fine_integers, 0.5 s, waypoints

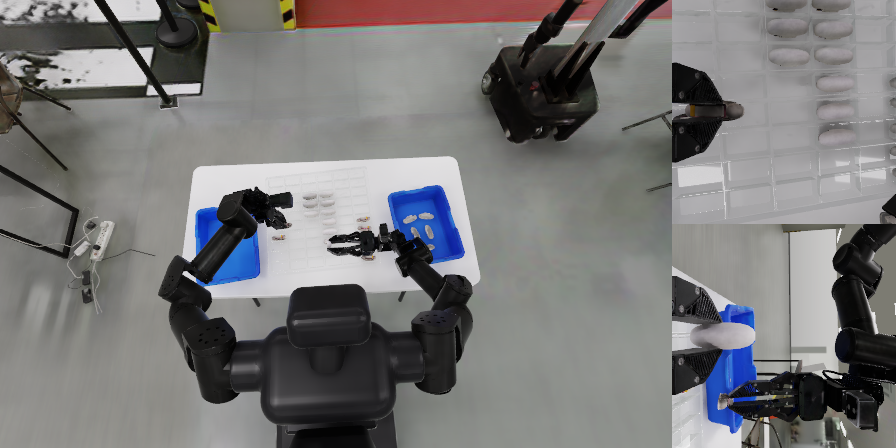R 383 -16 163, -2 100 0, 100 2 -1, 22. L 491 163 130, 0 -32 -95, -100 2 0, 12. Camera 6 -22 1328, 37 -2 -93, -5 -100 0
38299,-1621,16325,-12001,-12109,-11926,2201,49118,16299,12990,20292,-20639,3337,1246

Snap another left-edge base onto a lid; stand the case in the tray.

38307,-1611,16346,-11983,-12108,-11943,0,41883,10979,16459,16667,-16715,8379,0
